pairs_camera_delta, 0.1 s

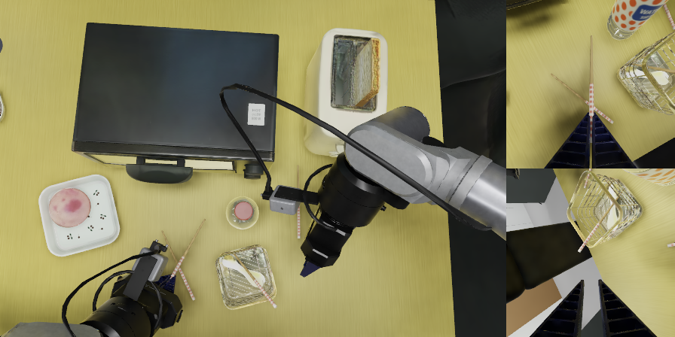R 90 170 681, -35 71 61, 36 -50 79, 21. L -156 210 755, 26 -22 94, 91 37 -17, 5. Camera 872, 4 -15 -99

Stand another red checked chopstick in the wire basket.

R: position x=+1 y=-6 z=+0 rotation rx=+4.6 ry=-4.5 rz=-6.8 grip=+1 | L: position x=+8 y=-8 z=-15 rotation rx=-1.9 ry=-0.2 rz=-2.7 grip=-5
